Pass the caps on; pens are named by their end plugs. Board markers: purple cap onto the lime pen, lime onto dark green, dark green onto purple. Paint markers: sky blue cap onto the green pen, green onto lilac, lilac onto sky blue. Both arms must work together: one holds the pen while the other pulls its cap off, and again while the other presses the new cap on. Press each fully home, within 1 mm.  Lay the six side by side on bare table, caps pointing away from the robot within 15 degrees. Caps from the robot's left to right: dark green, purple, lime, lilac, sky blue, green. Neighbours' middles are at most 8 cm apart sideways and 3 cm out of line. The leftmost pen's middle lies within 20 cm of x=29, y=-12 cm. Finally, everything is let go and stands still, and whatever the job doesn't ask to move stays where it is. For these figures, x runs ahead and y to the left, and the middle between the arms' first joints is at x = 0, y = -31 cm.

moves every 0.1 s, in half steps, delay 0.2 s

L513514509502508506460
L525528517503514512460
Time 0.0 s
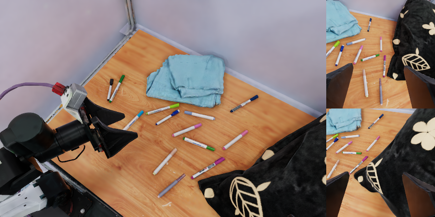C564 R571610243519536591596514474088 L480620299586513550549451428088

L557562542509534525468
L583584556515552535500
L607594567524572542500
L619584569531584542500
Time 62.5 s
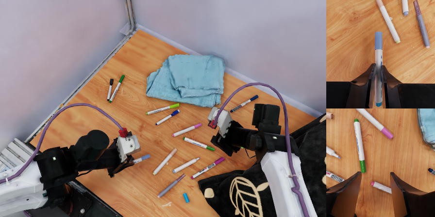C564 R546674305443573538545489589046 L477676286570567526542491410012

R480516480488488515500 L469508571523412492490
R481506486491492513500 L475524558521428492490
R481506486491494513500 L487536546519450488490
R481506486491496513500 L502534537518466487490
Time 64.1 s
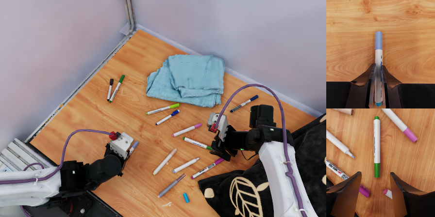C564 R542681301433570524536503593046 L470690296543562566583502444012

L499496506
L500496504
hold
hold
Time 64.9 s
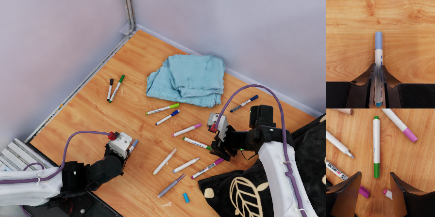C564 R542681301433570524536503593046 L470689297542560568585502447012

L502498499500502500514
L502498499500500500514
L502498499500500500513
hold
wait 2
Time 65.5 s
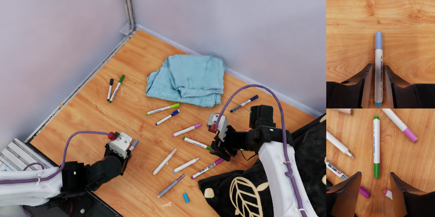C564 R542681301433570524537503593046 L470689297542560568584502447024

hold
R502508499499500498482
R502520499499500498482
R502538499499500498486
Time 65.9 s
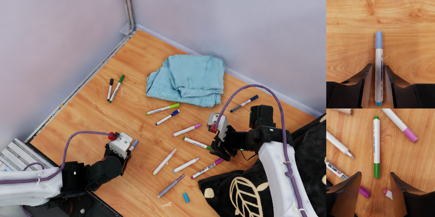C564 R542681301433570524537503593045 L470689297542560568584503446024

R503552501 L503498501
R504552502
R504550507
R504544507
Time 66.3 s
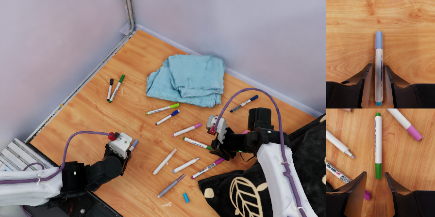C564 R542685300433570524537504593029 L470689297542560568584503446024

R503544505
R503542501
R502540499
R501538497
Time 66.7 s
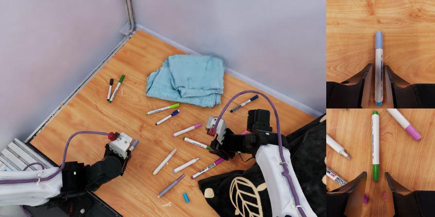C564 R542686301433570526537501593029 L470689297542560568584503446024

R501538494
R501538494
R501538494493500500500
R500534496
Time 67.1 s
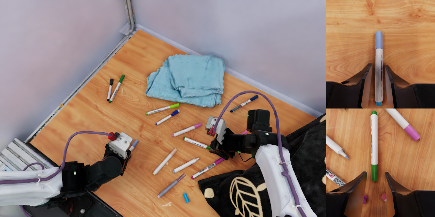C564 R542687302433570526537501593029 L470689297542560568584503446024

R501522497
R502506499
R502508499
R502508499
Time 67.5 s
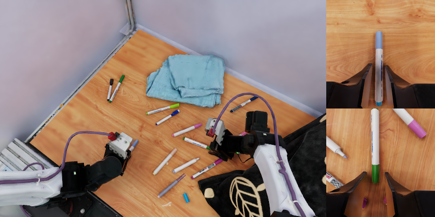C564 R543690301433570524537503593029 L470689297542560568584502446024

R502506499
R502506499
R502506499
R502506499
R502506499
R502506499
R499506498
R501506497500500500472
R502506499500500500472
R500506496498500501482
R497506488494500502490
R497506488494500502490
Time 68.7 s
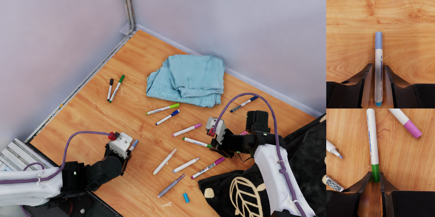C564 R543690302433570526537500593011 L470689297542560568584502447024

R498506489496500500490
R498504489 L504492502500500496500
R498504489 L507484503502500492500
R498504489 L512472504503500486500
R499504491 L515464505505500482500
R499498491 L513452506504500483500
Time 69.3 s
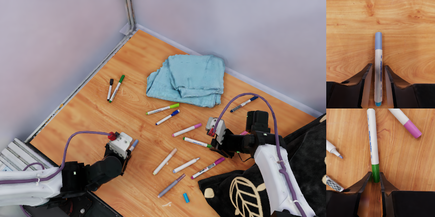C564 R543690302433570526537500593011 L470689297542559569584501447024

R498492489 L509444504502500489500
R498482489 L507426500500508496506
R498472489 L503416498497514502506
R498462489 L509438487490538511511
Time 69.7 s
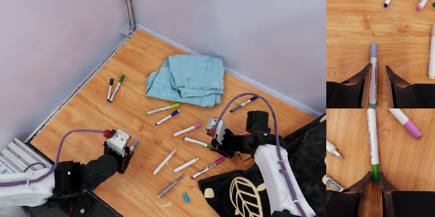C564 R543690302433569526537500593011 L474680298548552570584494446025

R499452491 L518468479486560519507
R498430494 L527496468483584525505
R498408501 L542502454482602523500
R485384502514504496490 L559492444480616517500
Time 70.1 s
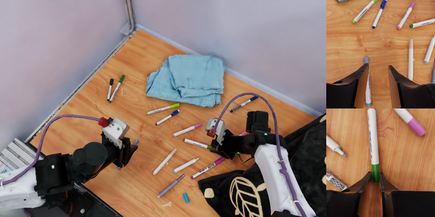C564 R543690300433571523537504593011 L478665300559550564577489438035

R472366504528510492490 L566480437479624511500
R432362479550522482490 L567472434479626508500
R396350471576530471490 L563466432480628506500
R371346475596536461490 L557464429480626506500
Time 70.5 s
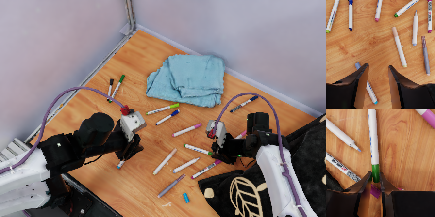C564 R542688293436574519540512591011 L486664297572563529546487412035

R368340505610542457490 L548466430479624508500
R389350530609546459490 L535470428479620511500
R409364532601550465490 L527470426478618514500
R434374534587550473490 L514472425476610515500
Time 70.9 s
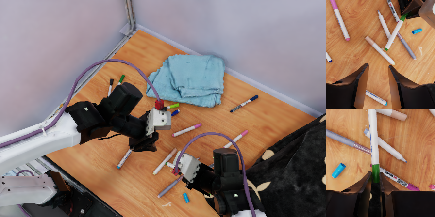C564 R522679274455579541545480587011 L498658294572568485496483402035

R449376532578546481490 L505472419473604517500
R468378535567540493490 L490474421472586515500
R479382534559532503490 L480474427472572515500
R487390536549524509490 L470476434473554513500
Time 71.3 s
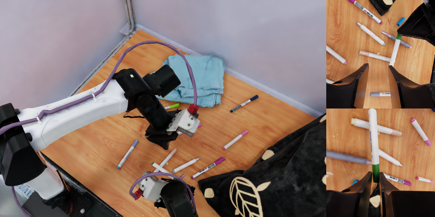C564 R509675270479573565545448573011 L508654291550573454452479415035

R489398535543516515490 L469474444473540510500
R486404535537510517490 L467478452474524507500
R480408532533506519490 L471480457477514505500
R477408531532504520490 L475484461479508504500
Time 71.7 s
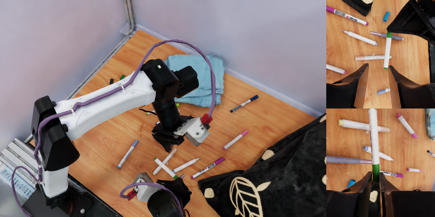C564 R510673271490567573547438563011 L508653287533574441434474430035

R474410530532502520490 L480484465479506501500
R474414530529502520490 L484484467479504501500
R477430527525500517490 L485484469479504501500
R483454522516500511490 L488486470482502502500
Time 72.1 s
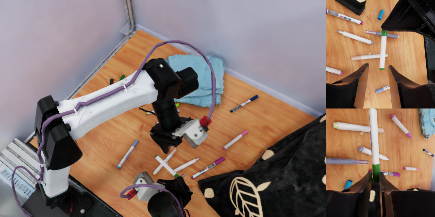C564 R510669272490563577550436559011 L506652286530573439432472433035

R489474516509500506490 L491488478485502502500
R494490509 L495492484489500502500
R498498504 L496496490494500502500
R500506500
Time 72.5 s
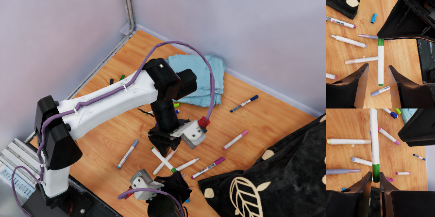C564 R508661275486555582554434553011 L505650283528570434431467436035

R501508497
R501508497 L502504503
R501508497 L502504503
R501508497 L502504503
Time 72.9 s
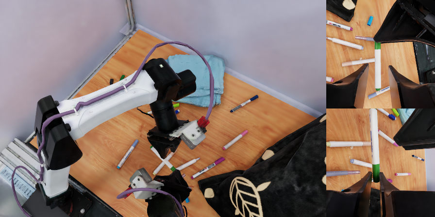C564 R507660275486554583554434552011 L505650282528568432431465437035

R501508497 L502504503
R501508497 L502502503
R501508497 L502502503
R501508497
R501508497
R501506497
R502506499
hold
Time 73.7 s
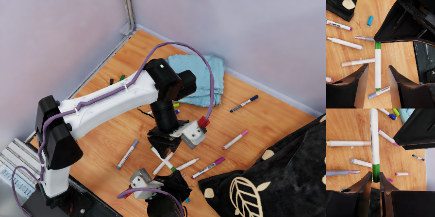C564 R507661275486555583554434552011 L505650282528568432431465437035

hold
hold
hold
hold
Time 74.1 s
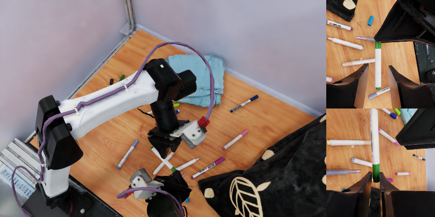C564 R507661275487555582554434553011 L505650282528568432431466437036

L494512499
L492522495
L485540491
L477552486
L479548485
L483536487504498495500
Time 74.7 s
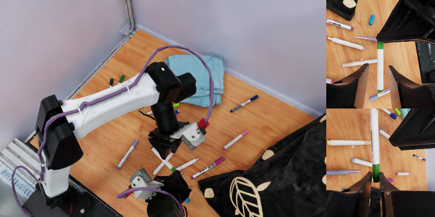C564 R507661275486555582554434553011 L504655282527568432431464437036

L489516490506498491500
L490506492506498491500
L493496497505500492500
L492492495504500495500
